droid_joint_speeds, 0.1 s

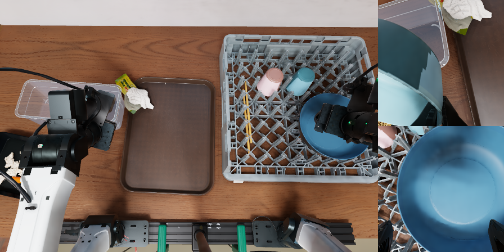R joints -15 72 68 -61 0 0, 275 -335 217, 40 -12 -91, -30 -95 0, 80. L joints 2 63 55 -52 -1 19, 275 266 193, 50 6 -86, -24 -95 -20, 4. Camera 63 34 792, 33 0 -94, 0 -100 0

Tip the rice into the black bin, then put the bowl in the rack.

[0.00, 0.00, 0.00, 0.00, 0.00, 0.00, 0.18, -1.34, 0.51, 0.47, -0.42, -0.47, 0.04, 1.00]
